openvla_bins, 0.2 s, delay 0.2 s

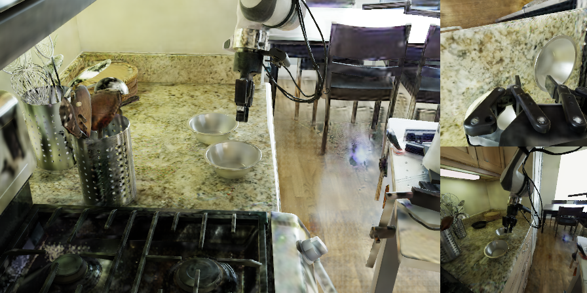R 57 -74 1203, -10 99 6, -23 3 -97, 45. Camera 625, 0 -87 -49

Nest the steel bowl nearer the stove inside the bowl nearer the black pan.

127 136 126 128 128 128 123
